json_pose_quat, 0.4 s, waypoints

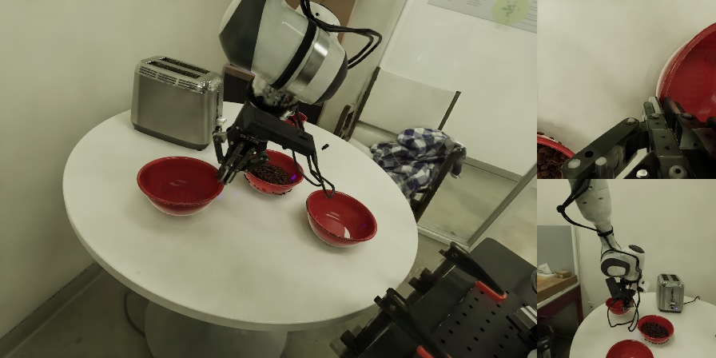R 572 129 86, 9 32 -94, 34 88 33, 8. Camera 170 419 433, 58 -60 -55, -59 -78 23
{"arm": {"position": [0.572, 0.129, 0.086], "rotation": [0.015, 0.178, 0.969, 0.168], "gripper": 0.008}}

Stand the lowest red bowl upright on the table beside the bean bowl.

{"arm": {"position": [0.576, 0.130, 0.068], "rotation": [0.027, 0.176, 0.970, 0.167], "gripper": 0.000}}
